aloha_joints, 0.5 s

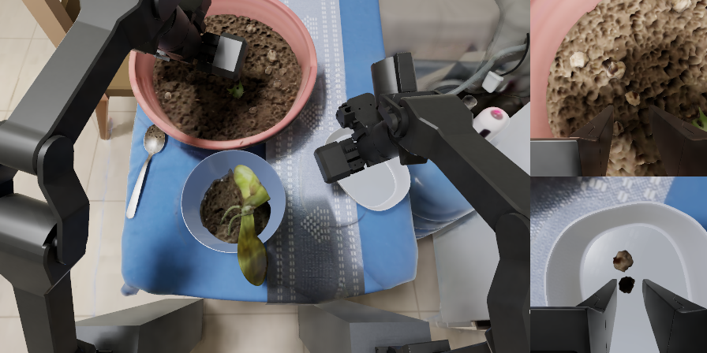R joints 5 107 70 -43 -4 -16, 366 -204 33, 17 8 -98, 37 -93 -1, 21. L joints -18 133 128 -63 0 0, 511 84 126, 36 -11 -93, -31 -95 -1, 29. Camera 149 -16 632, 28 -3 -96, 0 -100 3
[-0.316, 2.317, 2.234, -1.106, -0.008, 0.000, 0.34, 0.092, 1.859, 1.215, -0.749, -0.062, -0.278, 0.24]

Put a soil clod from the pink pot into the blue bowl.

[-0.324, 2.377, 2.212, -1.025, -0.013, -0.006, 0.00, 0.092, 1.859, 1.215, -0.748, -0.062, -0.278, 0.24]
